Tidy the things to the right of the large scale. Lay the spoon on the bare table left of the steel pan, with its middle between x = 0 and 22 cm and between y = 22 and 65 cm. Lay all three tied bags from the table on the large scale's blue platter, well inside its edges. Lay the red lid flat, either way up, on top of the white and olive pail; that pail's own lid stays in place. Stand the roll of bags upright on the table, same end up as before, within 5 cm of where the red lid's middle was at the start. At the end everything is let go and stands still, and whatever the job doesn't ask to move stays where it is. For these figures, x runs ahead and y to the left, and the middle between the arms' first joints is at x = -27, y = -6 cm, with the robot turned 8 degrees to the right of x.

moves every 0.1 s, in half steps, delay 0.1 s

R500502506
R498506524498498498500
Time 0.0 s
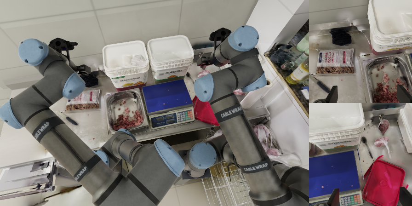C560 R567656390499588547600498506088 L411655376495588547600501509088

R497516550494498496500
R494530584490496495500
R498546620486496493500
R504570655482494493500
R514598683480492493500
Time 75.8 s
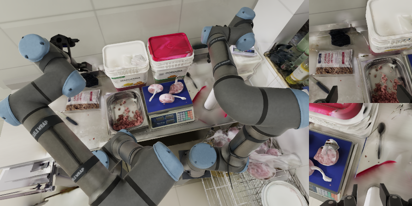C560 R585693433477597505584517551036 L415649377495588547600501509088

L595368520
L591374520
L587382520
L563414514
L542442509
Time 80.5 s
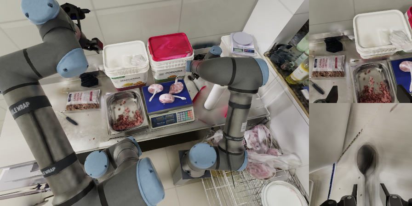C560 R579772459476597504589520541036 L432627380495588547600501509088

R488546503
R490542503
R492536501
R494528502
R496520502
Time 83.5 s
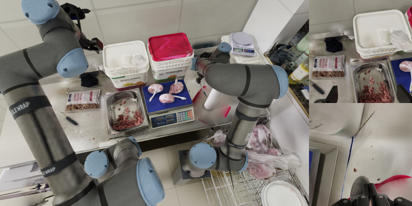C560 R582746438476597504588521542007 L432627380495588547600501509088

R481398393500496500494
R479394386
R484416411
R488438435
R493464461
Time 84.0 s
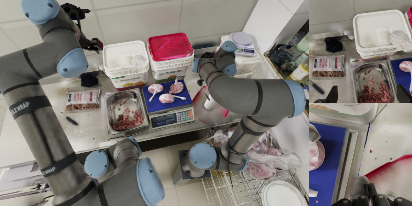C560 R579732423476597503588521544007 L432627380495588547600501509088

R497480480
R499490490
R500494496
hold
hold
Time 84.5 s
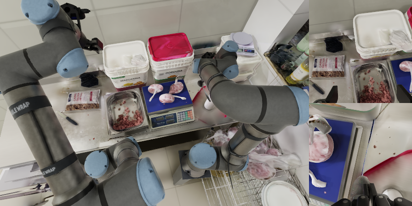C560 R578729420476597503588521544007 L432627380495588547600501509088

R500502504
R500504504
R500504504
R500502504
hold
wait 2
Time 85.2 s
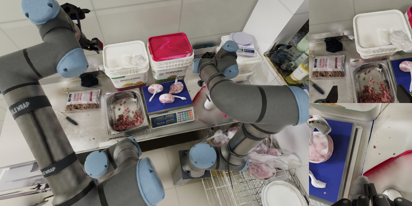C560 R578729421476597503588521544007 L432627380495588547600501509088

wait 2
R488498499500498500494
R454492495500494500494
R404482490500488500494
R347472476500484498494
R292464458500478498494
R248458433500472498494
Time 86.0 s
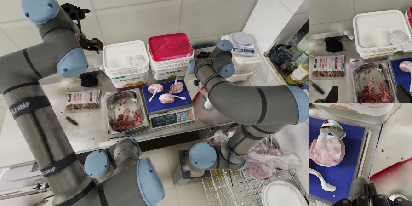C560 R565727420476597502585520548007 L432627380495588547600501509088

R295466440500478498494
R279464415500474498494
R271464391500472500494
R318472406500478500494
R306470379500476500494
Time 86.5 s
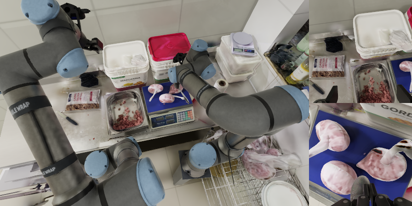C560 R530721408476597499578520559007 L432627380495588547600501509088

R305470357500474500494
R302470335500472500494
R349476364500476500494
R365480361500476500494
R387484366500478500494
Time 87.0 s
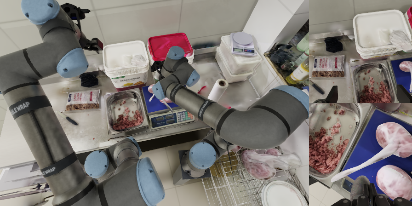C560 R503717388476597496569520569007 L432627380495588547600501509088

R402486375500480502494
R427490397500486502494
R453494429500490500494
R473498458
R487500479
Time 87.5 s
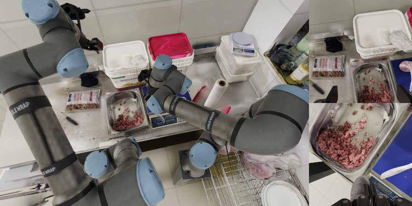C560 R491715373476597494563520575007 L432627380495588547600501509088

R495500490
R500500494
hold
hold
hold
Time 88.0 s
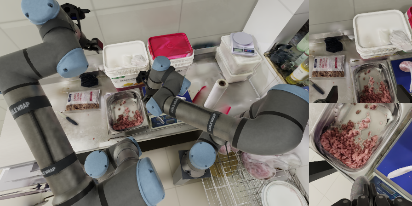C560 R490715371476597494563520575007 L432627380495588547600501509088

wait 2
R488502505
R451504515
R394508527500498500494
R325518537500496500494
R257536538500494500494
R292534528
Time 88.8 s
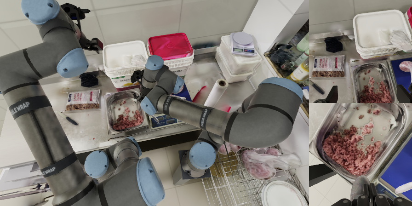C560 R476716374477597494562520576007 L432627380495588547600501509088

R250556520500494500494
R217584501500494502494
R268574497
R235604477500494502494
R305582477
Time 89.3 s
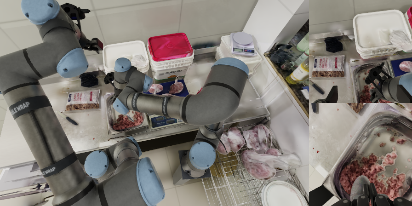C560 R439726376477597493560520577007 L432627380495588547600501509088

R278610457
R266632438500494500494
R311610445
R310622433
R334618433
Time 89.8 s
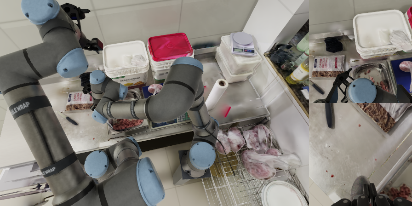C560 R407742369477597492558520579007 L432627380495588547600501509088

R366600441500496500494
R405574456
R442546472
R469526484
R482512493
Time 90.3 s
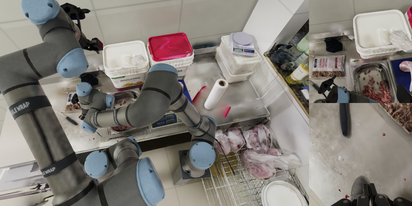C560 R392754362477597492557520580007 L432627380495588547600501509088

R490506497
R494502500
hold
hold
hold
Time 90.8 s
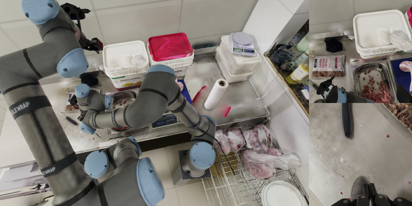C560 R390755362477597492557520580007 L432627380495588547600501509088

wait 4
R496508506
R487516509
R479524513
R477528513
R473530514
R473532516
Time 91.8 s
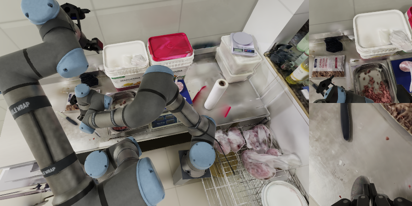C560 R388757364477597492557520580007 L432627380495588547600501509088

R471534518
R475530516
R475532516
R473532516
R473534518
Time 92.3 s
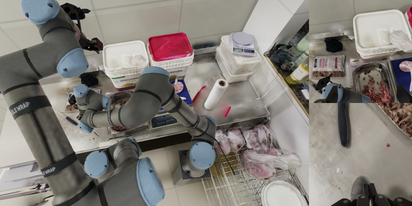C560 R385762366477597492557520580007 L432627380495588547600501509088

R475530514
R475532516
R475532516
R473534516
R475530514
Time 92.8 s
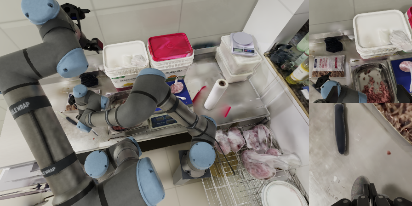C560 R381766369477597492557520580007 L432627380495588547600501509088

R477530515
R481530513
R483530511
R485530509
R485528509
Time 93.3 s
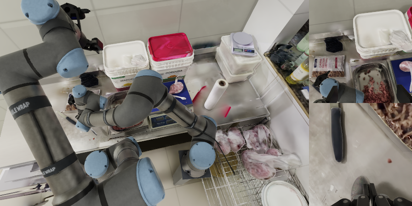C560 R378770371477597492557520580007 L432627380495588547600501509088

R488524507
R490522505
R494522502
R496520502
R496520500
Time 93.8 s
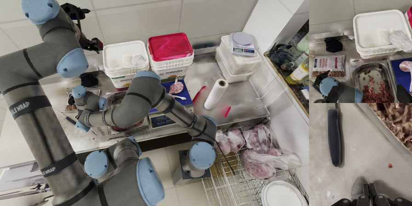C560 R377773372477597492557520580007 L432627380495588547600501509088

R498520500
R498518500
R498518500
R498516500
R498514500
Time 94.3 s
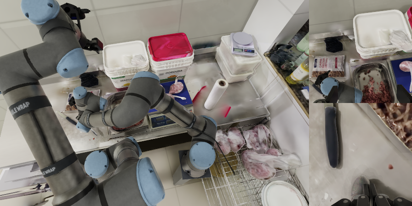C560 R377775372477597492557520580007 L432627380495588547600501509088

R498514498
R498512498
R498512498
R498512498
R498512498
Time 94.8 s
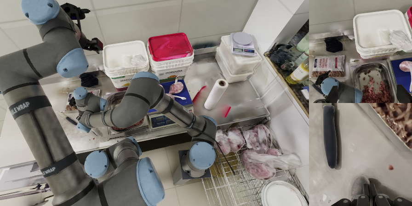C560 R377776372477597492557520580007 L432627380495588547600501509088

R498512498
R498512498
R498512498
R498512498
R498512498
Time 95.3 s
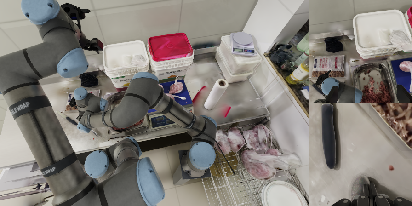C560 R377778372477597492557520580007 L432627380495588547600501509088

R498512498
R498510498
R498508498
R498506498
R500506498
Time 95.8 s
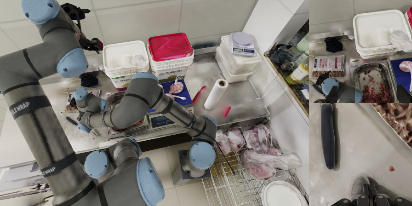C560 R376778372477597492557520580007 L432627380495588547600501509088

R500506498
R500506498
R500506498
R500506498
R500502498500500500514
R500496498500500500514
R506476500500500500514
R512454503500500500514
R518412499500500500531
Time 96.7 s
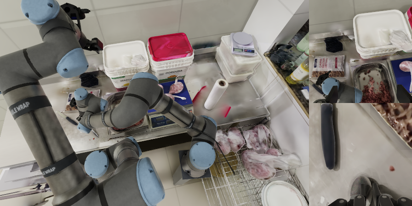C560 R377778372477597492557520580020 L432627380495588547600501509088

R522376495500500500525
R534352478500500500540
R543336461500500500540
R556336444500500500540
R545376451500500500540
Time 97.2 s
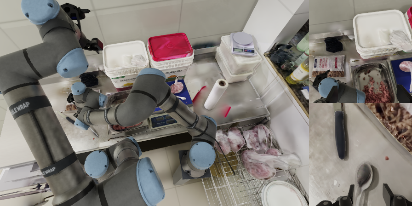C560 R381758369477597492557520580057 L432627380495588547600501509088

R554382443500500502531
R539418458500500502528
R528444470500500502517
R517466481500500500505
R509482491
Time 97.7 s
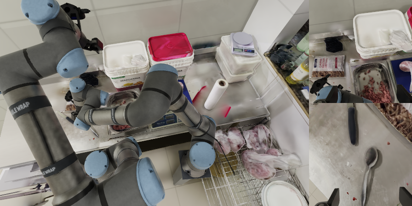C560 R387744363477597491557521580088 L432627380495588547600501509088

R504490494
R502494498
R500496498
hold
hold
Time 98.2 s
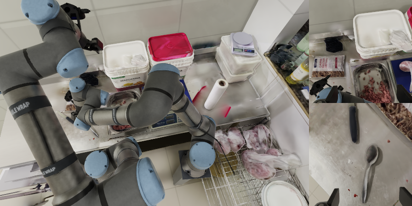C560 R388743362477597491557520580088 L432627380495588547600501509088

hold
hold
hold
hold
hold
